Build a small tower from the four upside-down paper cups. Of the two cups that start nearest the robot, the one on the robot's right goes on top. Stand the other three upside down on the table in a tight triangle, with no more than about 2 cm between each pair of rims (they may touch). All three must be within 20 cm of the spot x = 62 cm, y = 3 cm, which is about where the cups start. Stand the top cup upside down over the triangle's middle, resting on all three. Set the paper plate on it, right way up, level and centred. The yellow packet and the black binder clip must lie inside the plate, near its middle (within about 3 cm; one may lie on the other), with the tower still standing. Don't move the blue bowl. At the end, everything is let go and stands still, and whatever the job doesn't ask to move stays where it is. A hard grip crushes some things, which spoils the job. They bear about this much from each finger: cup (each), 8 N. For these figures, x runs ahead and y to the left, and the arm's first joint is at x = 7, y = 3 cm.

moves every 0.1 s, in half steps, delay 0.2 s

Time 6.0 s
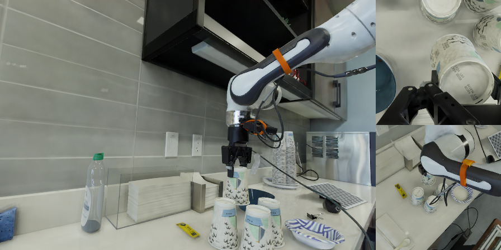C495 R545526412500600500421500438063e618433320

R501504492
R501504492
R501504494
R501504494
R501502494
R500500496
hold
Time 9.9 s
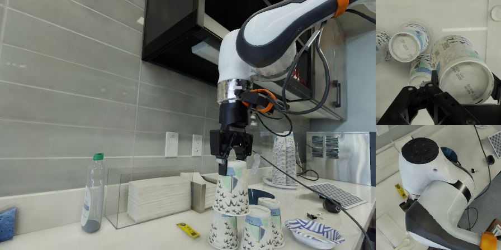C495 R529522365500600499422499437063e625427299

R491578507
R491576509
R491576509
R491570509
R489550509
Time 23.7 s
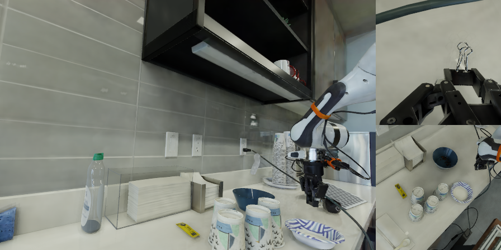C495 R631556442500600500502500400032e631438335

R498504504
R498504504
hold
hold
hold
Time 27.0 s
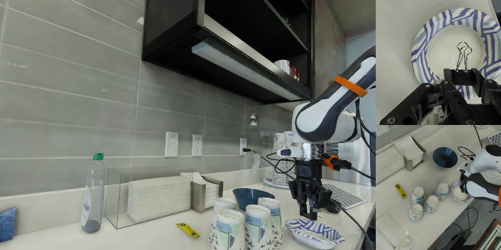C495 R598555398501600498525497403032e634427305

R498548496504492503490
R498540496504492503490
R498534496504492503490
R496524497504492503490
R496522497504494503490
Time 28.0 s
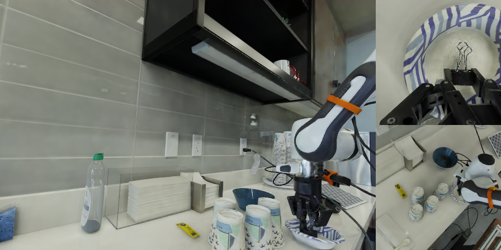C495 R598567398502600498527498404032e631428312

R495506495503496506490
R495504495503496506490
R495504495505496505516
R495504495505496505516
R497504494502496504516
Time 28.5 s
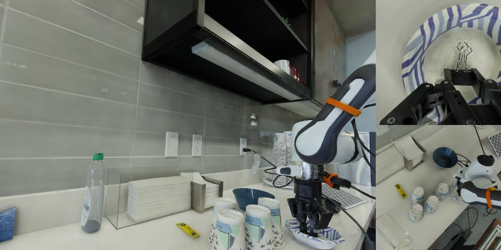C495 R598568398502600499528498404032e630429313

R499500492500498502510
R500498496
R500496498
R502496500
R504496500
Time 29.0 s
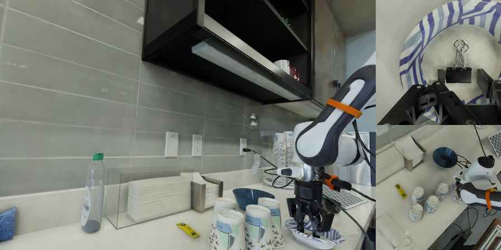C495 R597569397500600499530499404048e630429313

R504496500
R502496498
R500496498
R500496498
hold
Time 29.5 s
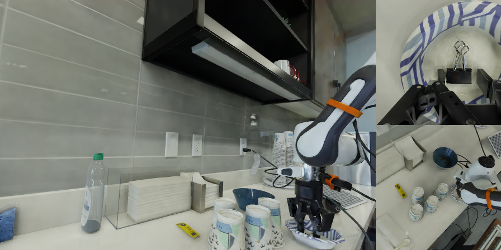C495 R597568397500600499529499404048e630429313

hold
hold
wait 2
R498464500500504500500
R494428503500508500500
R472398521500522500500
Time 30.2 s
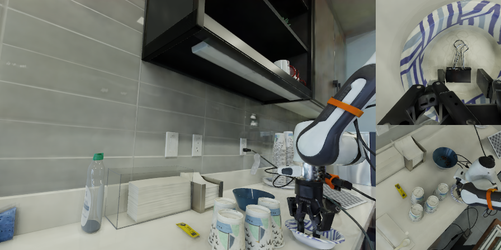C495 R597568397500600500529500404048e631428311

R450378540500536500500
R432404557500540498500
R423442564500538498500
R420478568498538496500
R438502554496528497500
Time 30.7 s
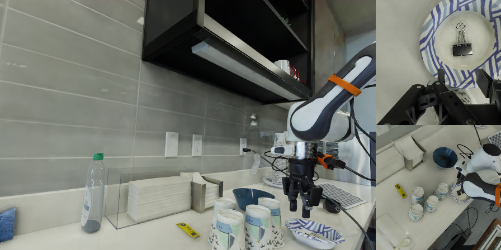C495 R589548403498600502511502401048e632427307

R435518560495528495500
R427524565495530495500
R418524572496534497500
R431522561496526497500
R429524563496526497500
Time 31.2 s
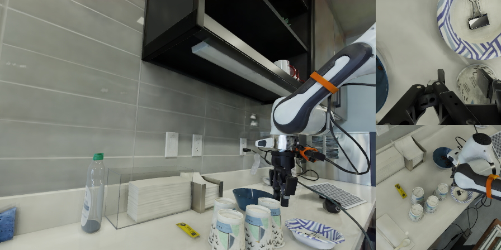C495 R578548412498600502495502400048e627429314

R425524565496530497500
R414524571496534497500
R429524559495526495500
R422526552495526495500
R415528545495530495500
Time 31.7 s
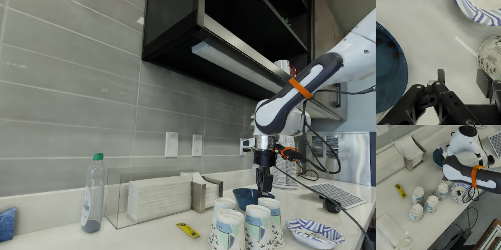C495 R566548420498600502479501402048e621434323

R403528544496534497500
R422526536496526497500
R418530522497526494500
R412530509497530494500
R401530498497534494500
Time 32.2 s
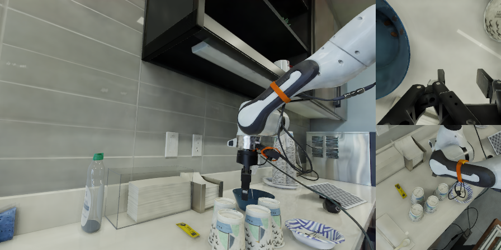C495 R554549424498600501466500406048e615438329

R421528497497526494500
R426528487497526494500
R429528478497530494500
R421528467497534494500
R436526473499526494500
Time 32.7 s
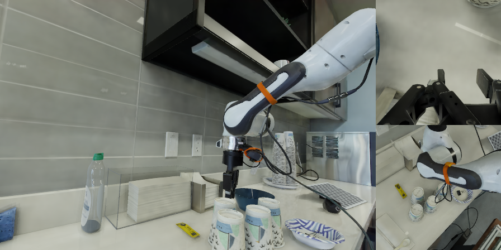C495 R539551420497600500449499414048e609441330

R434528470499526494500
R431528466499528494500
R425530461499532494500
R438528471499526494500
R436530470499526492500
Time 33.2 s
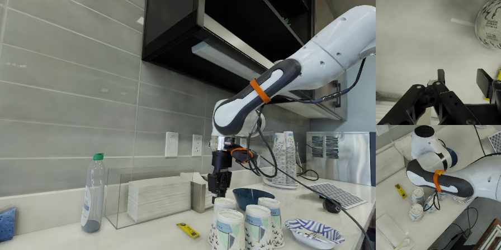C495 R528551412497600500438498422048e605442329

R434530468499530492500
R431530466501530492500
R438530471501526492500
R447534476501522492500
R458538485501520492500
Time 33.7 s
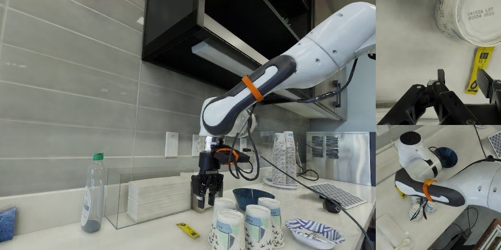C495 R517552403497600499426497432048e601443327

R467540492501518492500
R471540495501516492500
R473538497501514492500
R474536499503514492500
R474536499503512494500
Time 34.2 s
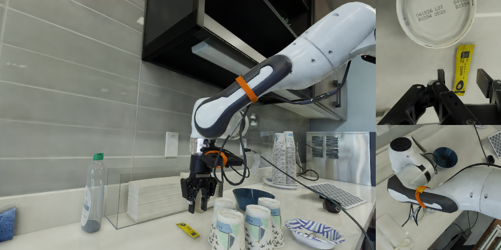C495 R511555399497600499421497439048e598445327

R476536499503510494500
R476534501503510494500
R478532505503510494500
R481530508503508494500
R485530510503506494500
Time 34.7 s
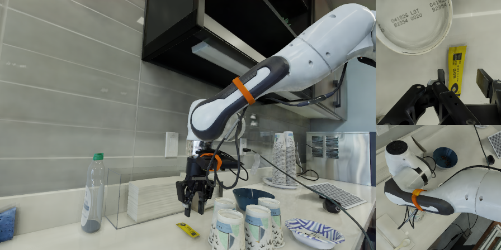C495 R509556396498600498418497443048e597446327

R487528510503504494500
R489528509503504494500
R489526509503504494500
R491524509503502494500
R495518509
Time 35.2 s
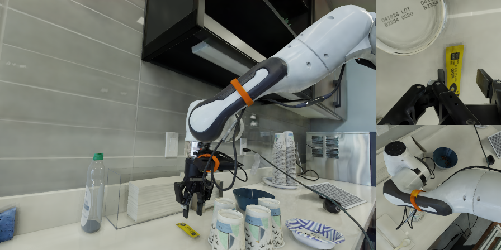C495 R507558397499600499417498445048e595447327

R499508506
R502500504
R504494502
R504492500
R504494498
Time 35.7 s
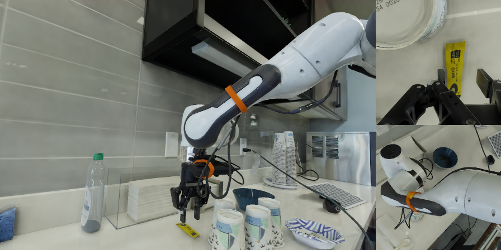C495 R506560398500600500416500445048e593449328

R503498496
R503498496
R503498496
R503498496
R503498496
R503498496
R500516500
R497534504
R497550504
R497562506
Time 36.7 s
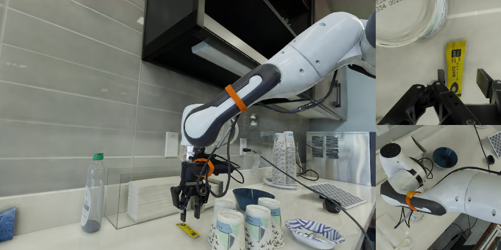C495 R507561398501600500416501445048e593450329

R493558509
R493550509
R491534509
R491520509
R493512509
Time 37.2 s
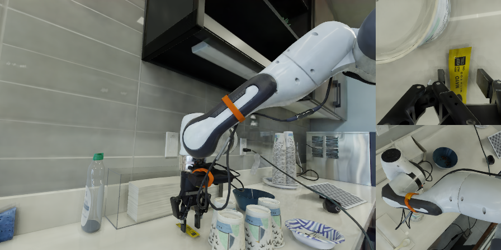C495 R507568398502600499417501445048e591452330

R493510509
R493510509
R493510509
R495510507502498504460
R497510504500498502460
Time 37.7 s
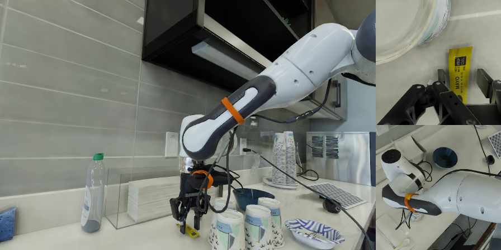C495 R506569398501600499417501445048e591452330

R500508502500498502460
R500504502500498500465
R504504502500498500473
R504504500498498500475
R504488500498500500476
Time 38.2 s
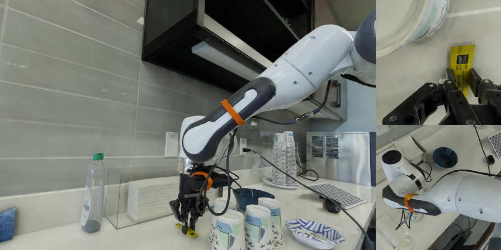C495 R506569399500600500417500445024e590453330

R504470500498500500477
R502438498498500500477
R499404494
R499408490
R499426488
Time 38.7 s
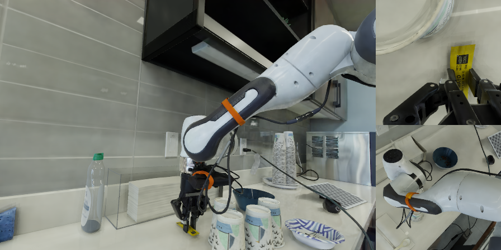C495 R506567400500600501417500445023e591452330

R501452488
R501472488
R501482488
R499482488
R499480490
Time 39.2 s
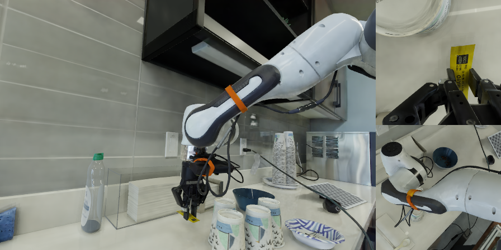C495 R506560400500600501417500445025e593449329

R497482494
R498486498
R498494500
hold
R500504500
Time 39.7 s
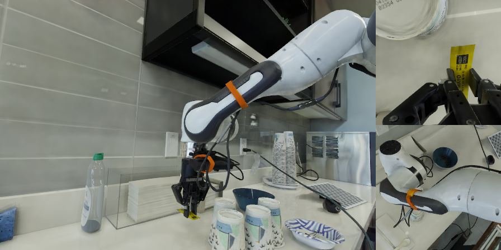C495 R506557399500600500417500444025e594448328

R498504500
R498504500
R498504500
R498504500
R498504500
R498504500
R498504500
R498468500
R498430500500502500490
R506386499
R514352498500506500490
R550350494502506500490
R582362492502508500490
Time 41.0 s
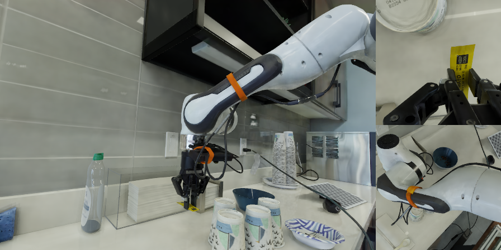C495 R506546399501600499417500445023e597446327

R603410489502508500490
R615454486500506500490
R621486483
R595502482
R591506483
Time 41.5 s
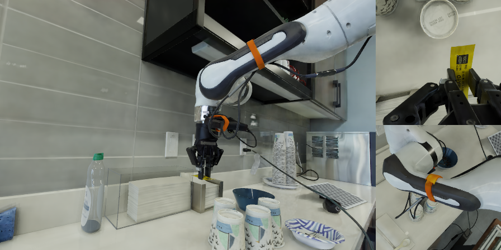C495 R520529400501600499415500448023e606438321

R591508483504502503490
R601510484504502503490
R583504486504502503490
R587504487505502505490
R591504489505500505490
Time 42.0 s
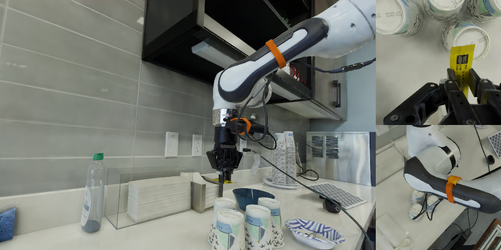C495 R535531398502600498414501450023e615433316

R601506488505500505490
R583504490505500505490
R585502488507500505490
R587504487507502505490
R597506486506502503490
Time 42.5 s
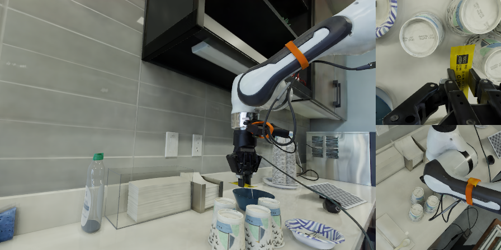C495 R551533397502600497413500451023e623429311

R581504490506500503490
R586502492506500503490
R590504491506500503490
R600506492506500503490
R582504492506500503490
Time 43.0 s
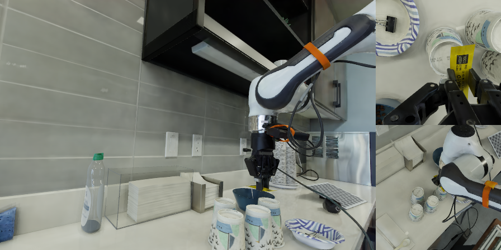C495 R564534396502600497412500452023e629427306

R584504492506500503490
R588504491508500503490
R598506492508500503490
R580504492508498503490
R577512491506498503490
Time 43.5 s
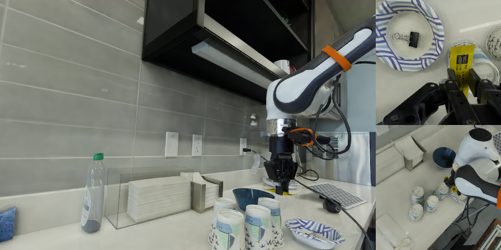C495 R579536396502600497411500454023e635426302

R577522491506500503490
R586534492506500503490
R570526494508500503490
R560540495508500503490
R550554494508500503490
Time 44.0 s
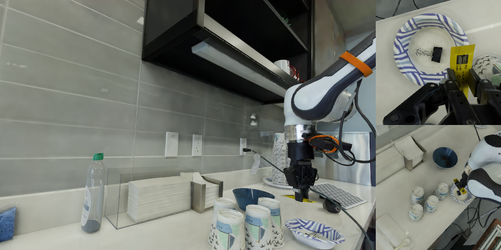C495 R594541395502600496411500455023e640426298

R546566494506500503490
R538558497506498503490
R529556503506498501490
R517552506506498501490
R511548507
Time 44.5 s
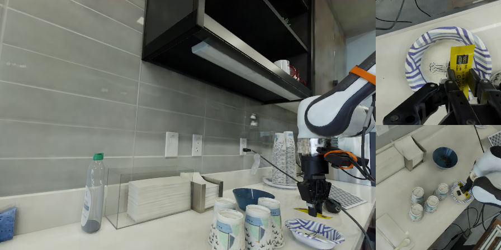C495 R601552393501600498410500456023e640426299

R509544507
R509538509
R509530509
R507522509
R505520507
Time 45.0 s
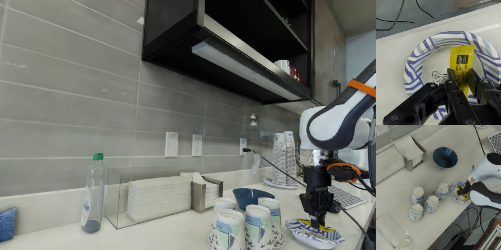C495 R602559393501600498410500456023e638426303

R505520507
R505520505
R503520506
R503514506
R503510506
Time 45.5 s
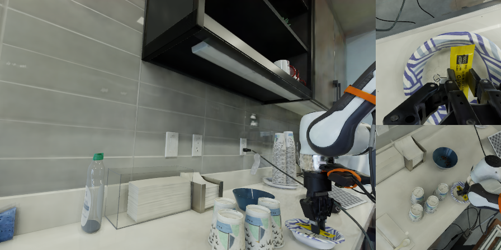C495 R602562393502600498410501456023e636427305

R503504506
R501502506504500503490
R501502506504500503514
R501502506504500503513
R502502504502500504513
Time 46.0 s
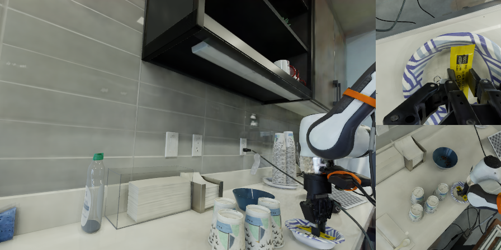C495 R602563394502600499410501456026e636427306

R500502500502500504506
hold
R496498497
R496498497
R496496498
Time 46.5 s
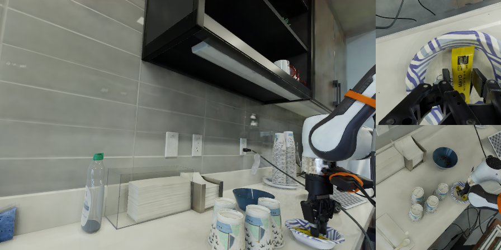C495 R603564394500600500410500456036e636427306

R498496498
hold
hold
hold
hold
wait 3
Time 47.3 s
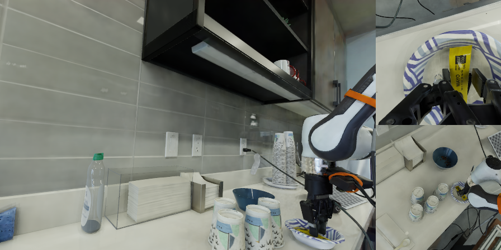C495 R602563394500600500410500456036e637427305

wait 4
R502468500498498500500
R502436500498496500500
R498398500498492498500
R497368504500490498500
R475362507502488498500
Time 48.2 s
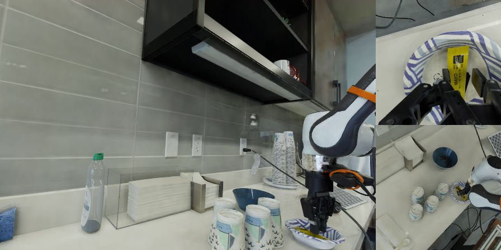C495 R602556393499600499411499455036e640426300

R455366508502488496500
R432402506501488494527
R418438508501488494527
R417468510499492492525
R411492513497496492516
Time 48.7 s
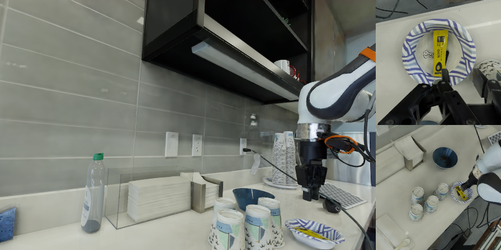C495 R593536393497600501415498448047e644426293

R407506517497498492507
R410516521495498493500
R430518521495500493500
R438518522495500495500
R446516521497502494500
